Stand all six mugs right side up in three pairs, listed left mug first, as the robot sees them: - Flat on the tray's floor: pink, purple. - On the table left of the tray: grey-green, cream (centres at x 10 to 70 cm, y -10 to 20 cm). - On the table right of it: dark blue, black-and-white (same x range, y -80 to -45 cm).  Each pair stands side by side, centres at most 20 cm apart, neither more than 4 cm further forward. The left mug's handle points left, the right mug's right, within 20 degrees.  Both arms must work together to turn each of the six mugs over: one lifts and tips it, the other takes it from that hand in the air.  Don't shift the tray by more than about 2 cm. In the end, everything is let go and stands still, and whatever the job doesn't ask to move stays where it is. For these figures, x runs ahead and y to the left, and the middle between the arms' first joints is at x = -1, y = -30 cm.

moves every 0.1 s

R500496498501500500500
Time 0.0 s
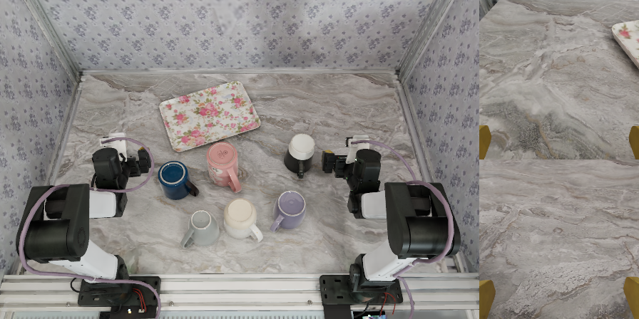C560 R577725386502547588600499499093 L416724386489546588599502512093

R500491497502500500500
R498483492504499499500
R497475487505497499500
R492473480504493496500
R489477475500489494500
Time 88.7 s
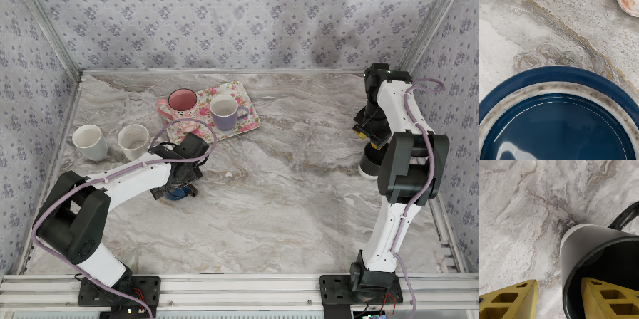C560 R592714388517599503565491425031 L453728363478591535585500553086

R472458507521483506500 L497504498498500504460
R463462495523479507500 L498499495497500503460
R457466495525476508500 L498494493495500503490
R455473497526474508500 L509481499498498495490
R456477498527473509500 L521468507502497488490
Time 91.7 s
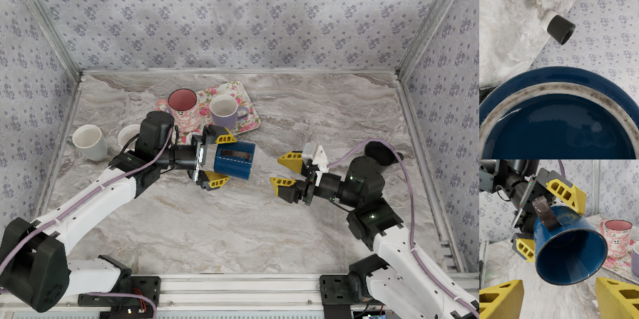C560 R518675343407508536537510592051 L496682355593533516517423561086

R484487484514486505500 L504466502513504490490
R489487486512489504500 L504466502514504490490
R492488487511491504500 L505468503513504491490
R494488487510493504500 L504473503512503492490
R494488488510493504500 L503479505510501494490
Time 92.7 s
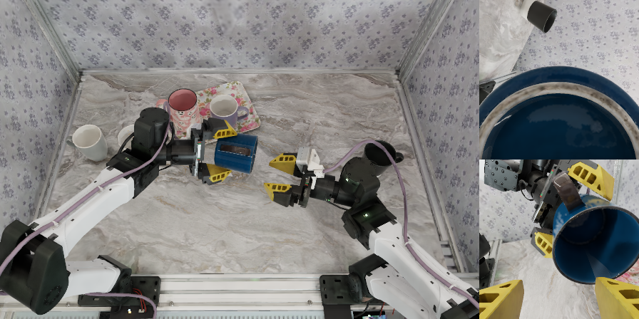C560 R515674340404503527527503596051 L497674355596523515512415552086

R500493498504499502500 L500496502
R501497500 L500498501
hold
L500502501
L500503501
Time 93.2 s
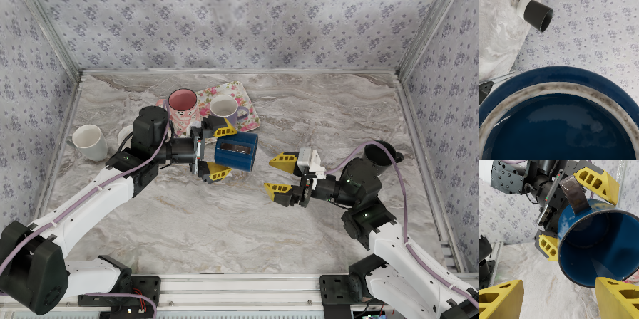C560 R515672339403501526526500597051 L497673355596523515512415551086

L500503501
L500503501
L500502500
L500502500
L500502499
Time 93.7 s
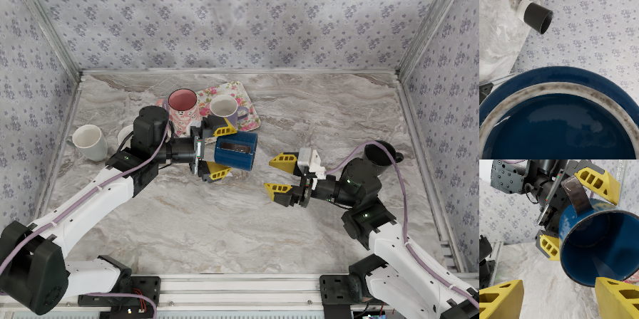C560 R515672339403501526526500597051 L497673356596523516512414550086

L500502499
L500502499
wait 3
R496493508499503503500
R492485516500505506500
R484486518499505506500
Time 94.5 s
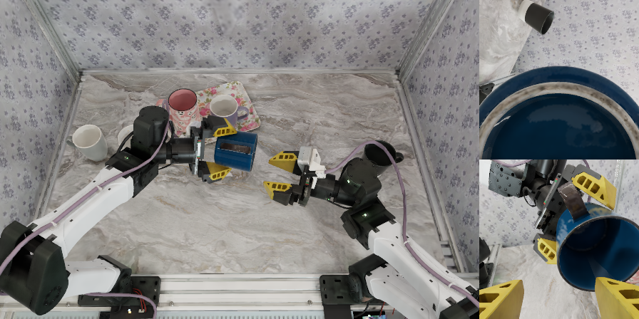C560 R514672341404499527527502596051 L497673355596523516512415551086

R477488517499503505500
R474486512500501504500
R474481510502501504500
R478478508504501504500
R481482507503501504500
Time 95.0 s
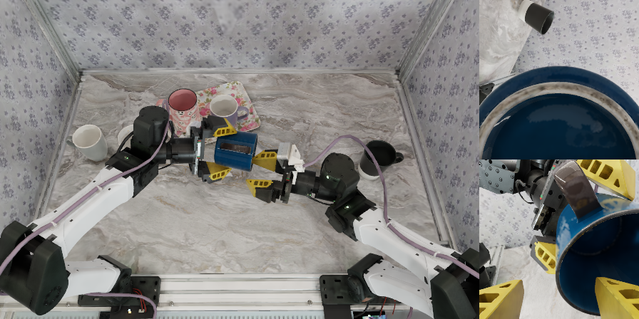C560 R504675343403502524525507597051 L497673355596523516512415551086

R487485507503501503500
R489486506502501503500
R492485506503501503500
R493485505503501503500
R495485505503501504500
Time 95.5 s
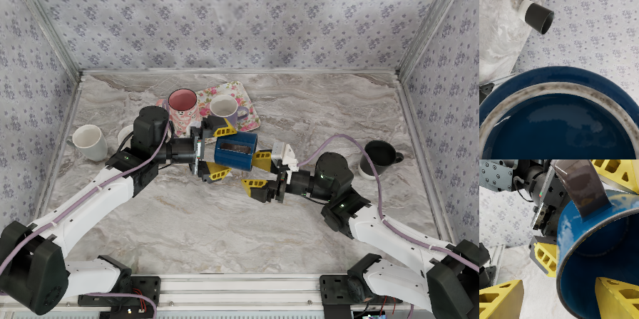C560 R502676343403503524524508597051 L497673355596523516512415551086

R495484505503501504500
R495484504503501504500
R495485504503501503500
R496485504503501503500
R497487504502501503500
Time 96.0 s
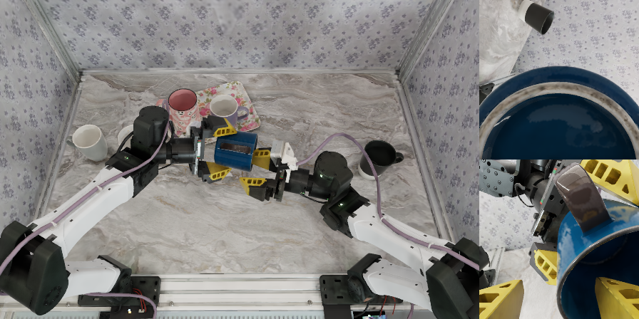C560 R501673343403500524524506597051 L497673355596523516512415551086

R498491503502501502460
R499496502501501501460
R499499501500500500467
R500500501500500500488
hold
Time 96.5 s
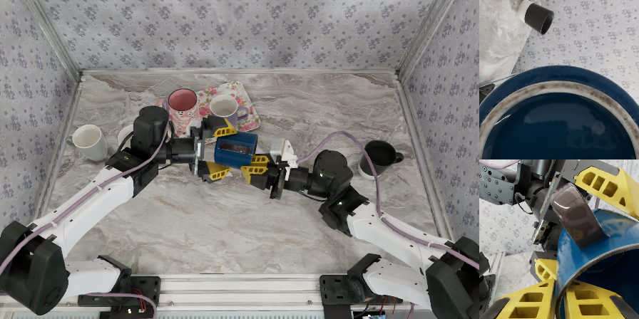C560 R501672344403499524524507597005 L497673355596523516513414550086

hold
hold
L500501500498500499514
L500501500499500499508
L501501500499500499507
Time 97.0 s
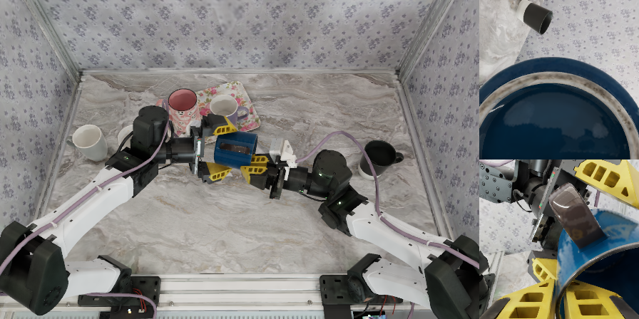C560 R501672344403499524524507597005 L497673356596523517512414550092

R501497499 L500503499
R501497498 L500503499
R501497498 L500503500
R501497498 L496506493498504502500
R500497498 L493509487496506502500
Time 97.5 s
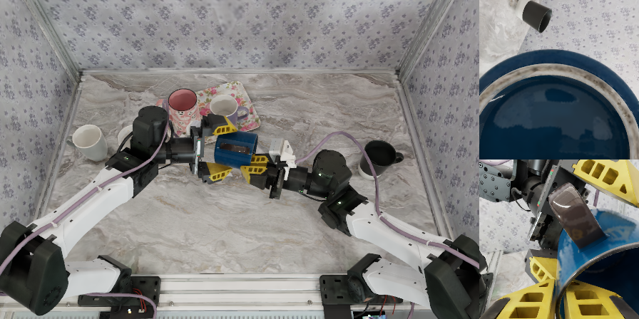C560 R501673344403500525525506597005 L497672355596522515512414550093

R506506497498500497496 L481507485496506503500
R512515498497501494496 L471507486496504503500
R519523509495506489496 L464504492497500503500
R523530522495511485496 L464502496497498502500
R523536532493514480496 L473506498496498503500
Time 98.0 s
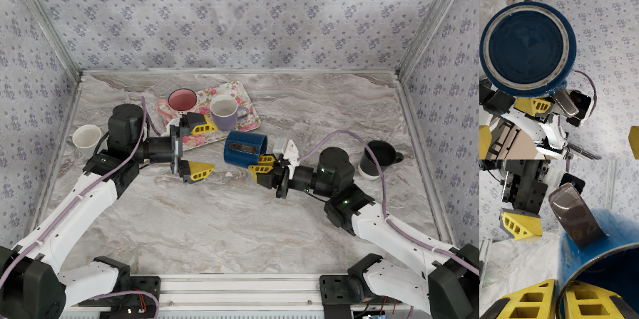C560 R505678347405509531531508595005 L487667353597519516510412547093

R522536537493516477496 L481509499495499503500
R523533540494516475496 L491511498495500503500
R526536539493515472496 L495510497495501503500
R531541534491513470496 L497509497496501503500
R534542528490512469496 L497508498496500503500
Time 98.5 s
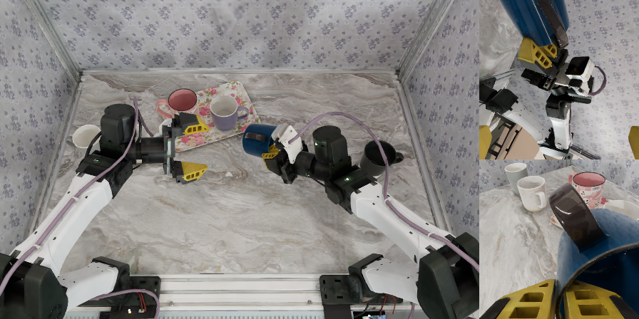C560 R516692364424544547554503584005 L483668353597520516510413548093

R538542520489509468496 L498508499496500502500
R541540514488507468496 L498507499496500502500
R544537507487504468496 L498506500496500502500
R546536501485503468496 L498505500497500502500
R547533494483500468496 L499503500
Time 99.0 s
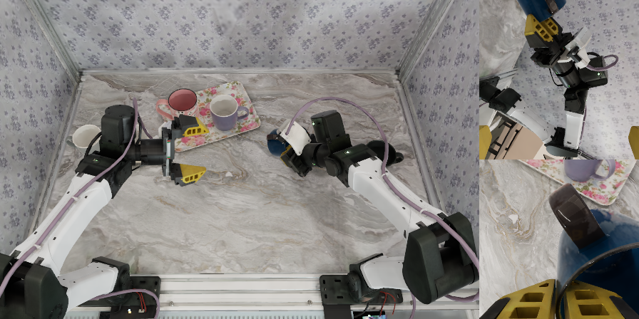C560 R531704370451575546561491579005 L482670353596522516512414550093

R549531488481499468496
R550527482479497469496
R552524477478496469496 L501498502
R551520473476494471496 L501499502
R550516470475494472496
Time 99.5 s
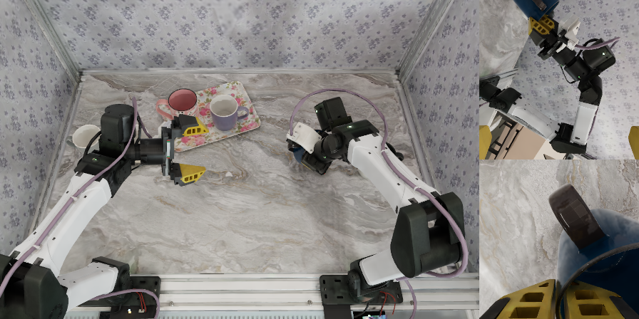C560 R547709369480594529554486583005 L482669353596523516512414550093

R545513474475494476496 L501502501
R540510478477495479496 L500502501
R530515488479496484496
R522519494480498488496
R514521495482499492496
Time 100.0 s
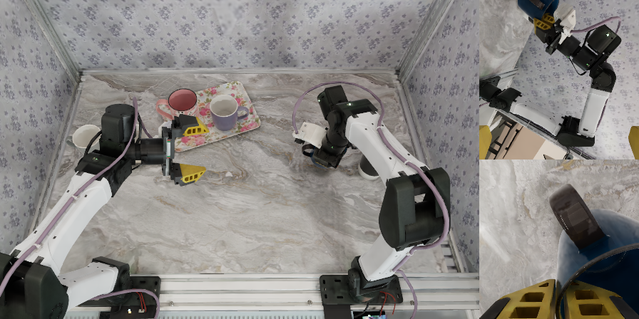C560 R557712372497599514547489588005 L482670353596523516512414550093

R509520493484500494496
R507514486487501495496
R507509482488501496496
R507506481489501497496
R507506481490501497496
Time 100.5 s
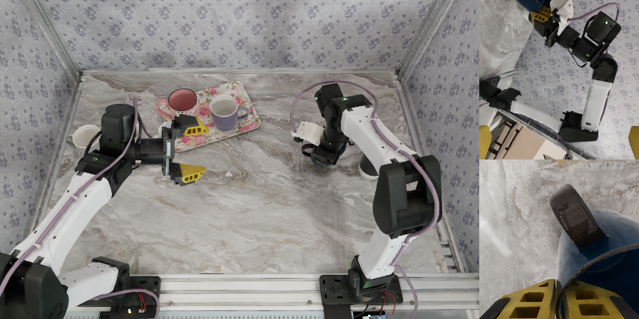C560 R558715374499599510546491588005 L482670353596523516512414550093

R506506481490501497496
R506506481490502497496
R506506481490502497496
R505505484491502498496
R504503488494501498496
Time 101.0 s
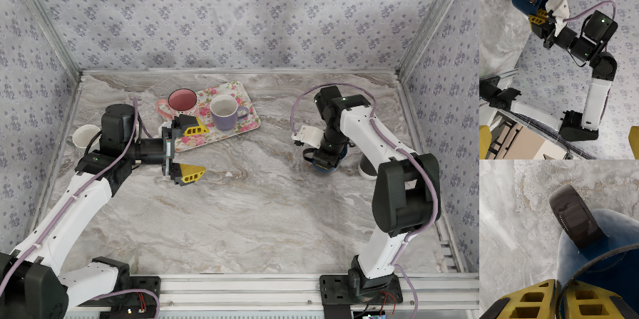C560 R559716370501600504546496589005 L482670353596523516512414550093

R503501492496501499496
R502500496
hold
hold
hold
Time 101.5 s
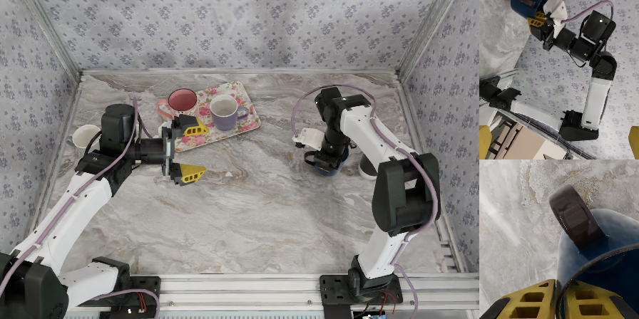C560 R559717369502600501546498589005 L482670353596523516512414550093

hold
R498503503501502501496
R497506506502503501496
R496511506502504501496
R496516505501504501496
R496518505501503501496
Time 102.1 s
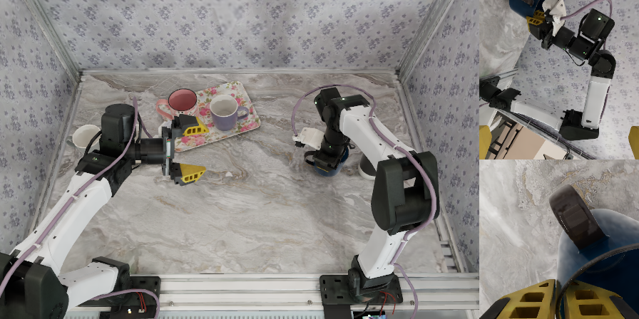C560 R559718369502600500550498587005 L482669353596523516512414550093

R496520503
R496520500499501501496
R497518499
R497514500
R496511500
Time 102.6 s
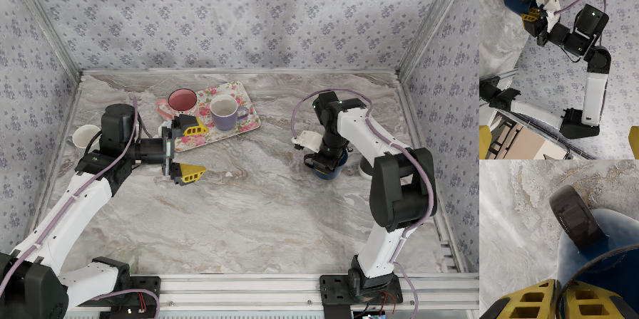C560 R559721369503600499552500586005 L482669353596523516512414550093

R496509501501500501528
R496509501501500501528
R497509501500500501520
R497509500
R498509498
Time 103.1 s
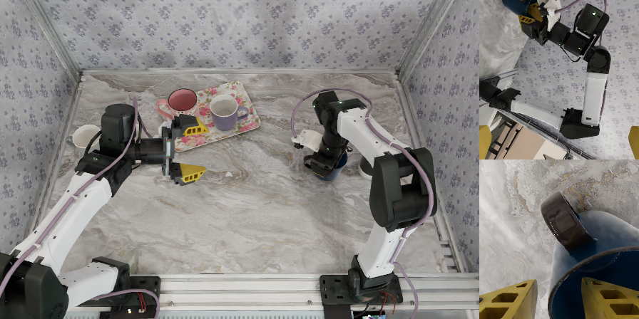C560 R559722370502600500552498585031 L482669353596523516512414550093

R498508497
R500500489495500500500
R502491483492500499500
R503476483493500499500
R502463485493499499500
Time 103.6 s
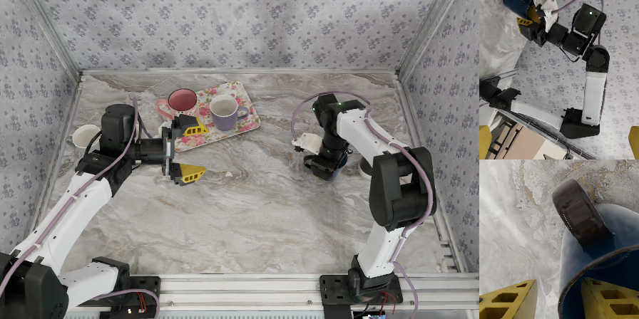C560 R560722368503600496552502585031 L482670353596523516512414550093

R500447495501499501500
R499438499508499502500
R502438484511499503500
R505438470514499503500
R507451466511499503500
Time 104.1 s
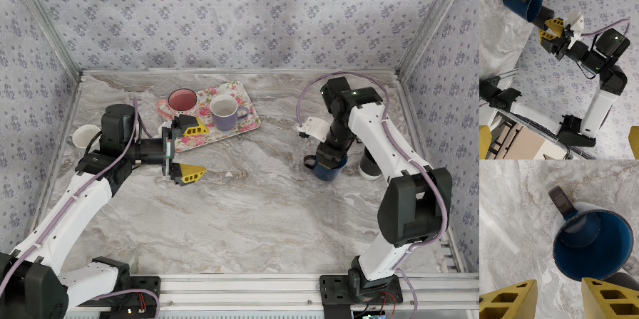C560 R560703368500599511552490585031 L482670353596523516512414550093

R507468466506499502500
R504487476
R502496483
R501496488
R501494489
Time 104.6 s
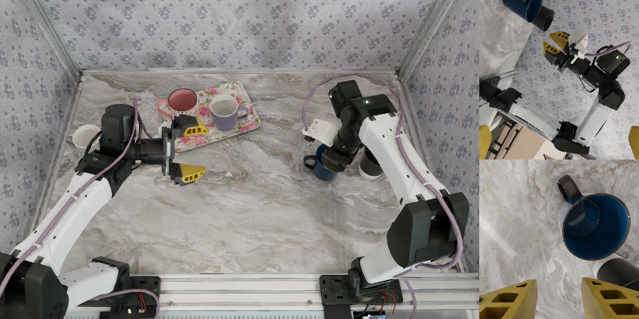C560 R561698363499599515553488584031 L482670353596523516512414550093

R501494490
R501494490
R501494491
R501494493
R500496496
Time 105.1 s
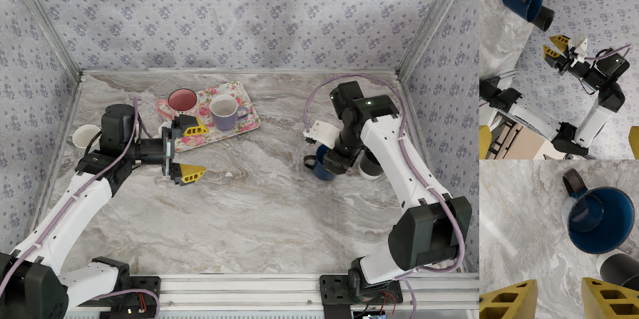C560 R561697361499599514553489584031 L482670353596523516512414550093

R499498499
hold
hold
hold
hold
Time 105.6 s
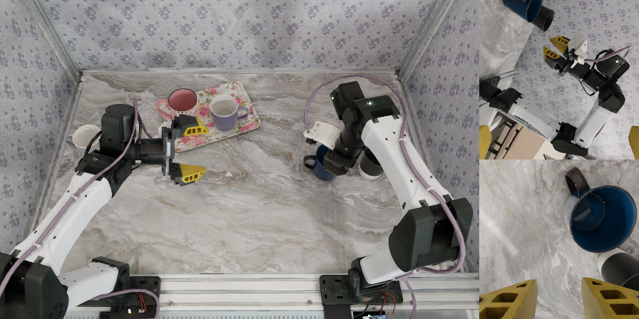C560 R561697360499599513552489585031 L482670353596523516512414550093

hold
hold
hold
hold
hold
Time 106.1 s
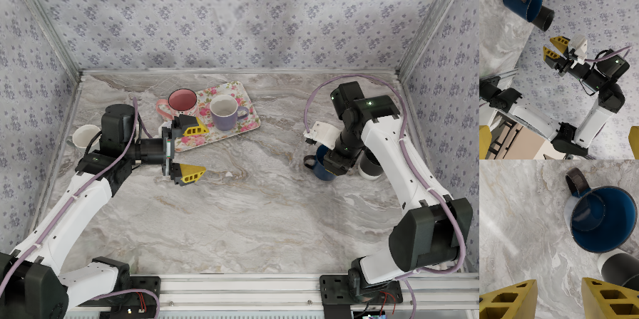C560 R561697360499599513552489585031 L482670353596523516512414550093

hold
hold
hold
hold
hold
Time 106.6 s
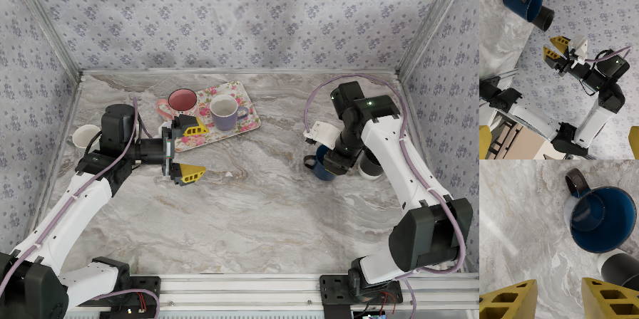C560 R561697360499599514552489585031 L482670353596523516512414550093

done
